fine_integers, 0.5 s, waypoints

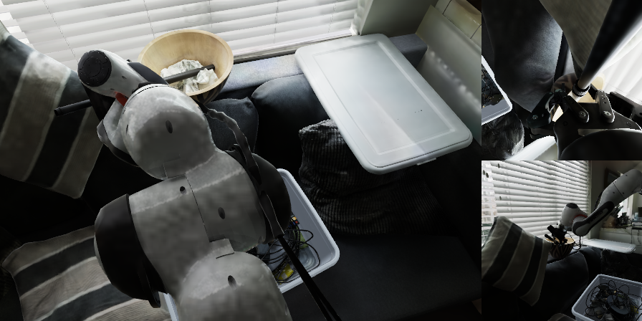R 858 69 505, 60 -17 -78, 80 14 58, 58. Camera 137 4 1179, 51 -16 -85, -31 -95 0
85816,6872,50491,17016,18506,3969,5823

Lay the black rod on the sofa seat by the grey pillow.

86290,7238,50700,16904,18671,4266,1439
